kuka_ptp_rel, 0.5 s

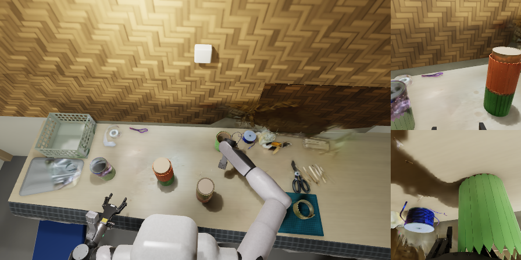R joints 66 37 -81 -70 -59 -22 59, 615 -259 96, 53 -20 -83, 35 94 0, 25. L joints 77 25 -29 -125 -35 -18 -20, 250 330 164, 92 -25 -29, -26 -97 0, 70. Camera 52 -47 1259, 48 0 -88, 3 -100 2

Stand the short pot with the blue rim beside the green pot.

R: PTP_REL {A1 3.56, A2 3.04, A3 2.49, A4 -6.72, A5 4.68, A6 -2.12, A7 7.00}
R: GRIP(25.8)
